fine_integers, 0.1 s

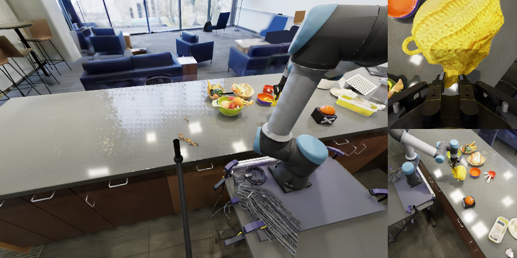R 423 -191 188, 0 0 -100, -87 -49 0, 21. Camera -269 543 721, 71 -17 -68, -24 -97 0
42307,-19105,18823,27035,-15915,21,2134

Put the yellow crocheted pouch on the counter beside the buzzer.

36882,-26643,12403,25477,-18428,-124,0
